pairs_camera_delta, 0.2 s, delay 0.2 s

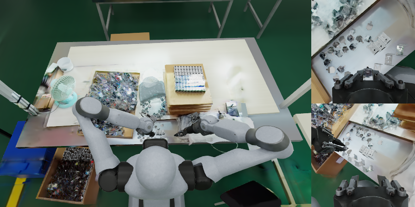R 151 214 1235, -53 33 78, 73 -29 62, 46. L -36 233 1309, 10 36 93, 80 52 -29, 21. Camera 1319, -1 -52 -86

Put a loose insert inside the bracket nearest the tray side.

R: position x=+19 y=-9 z=-12 rotation rx=-0.4 ry=-2.2 rz=+3.2 grip=+1 | L: position x=+7 y=+1 z=-6 rotation rx=-1.2 ry=+0.6 rz=+2.0 grip=-21
